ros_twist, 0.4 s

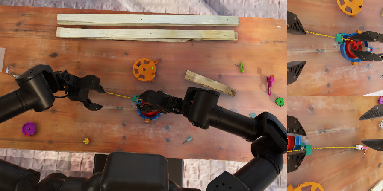R 351 3 82, 14 60 -79, 98 -18 3, 33. L 342 179 120, -2 -42 -91, -100 1 1, 59. Camera 141 -22 1122, 22 2 -97, 7 -100 0

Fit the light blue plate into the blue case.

right_twist: {linear: {x: -0.074, y: -0.267, z: -0.004}, angular: {x: -0.19, y: 0.02, z: -0.18}}
right_gripper: {position: 0.033}
left_twist: {linear: {x: -0.008, y: -0.011, z: 0.004}, angular: {x: 0.00, y: 0.00, z: 0.01}}
left_gripper: {position: 0.060}
